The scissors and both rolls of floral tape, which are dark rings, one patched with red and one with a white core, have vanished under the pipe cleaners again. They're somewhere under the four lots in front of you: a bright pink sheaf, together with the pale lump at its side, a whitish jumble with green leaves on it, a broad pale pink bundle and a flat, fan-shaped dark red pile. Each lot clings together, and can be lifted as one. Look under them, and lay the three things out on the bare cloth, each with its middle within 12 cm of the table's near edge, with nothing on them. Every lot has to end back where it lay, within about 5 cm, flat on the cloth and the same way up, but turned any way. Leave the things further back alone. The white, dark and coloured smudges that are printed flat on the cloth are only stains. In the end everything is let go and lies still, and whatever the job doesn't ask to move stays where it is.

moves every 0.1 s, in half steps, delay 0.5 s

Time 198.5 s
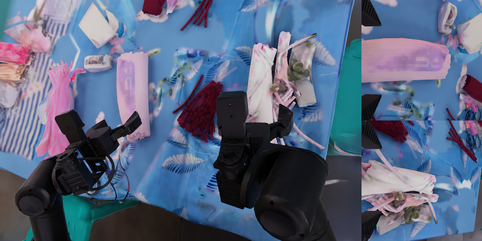C564 R479661289504576565600500495102e511637185 L382660292491576564599500514108e353635182

R497528490e543494497
R501524494e548490503
R504524500
R500526500
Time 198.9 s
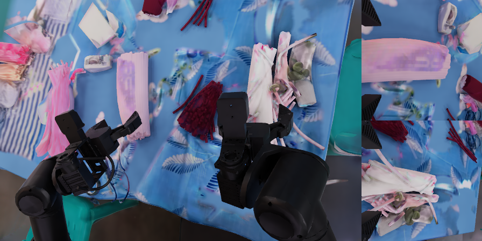C564 R479662290503576565600501494102e512637185 L382660292491576564599500514108e353635182

R500522498
R500520498e524494501
R500518498e526492503
R502516500
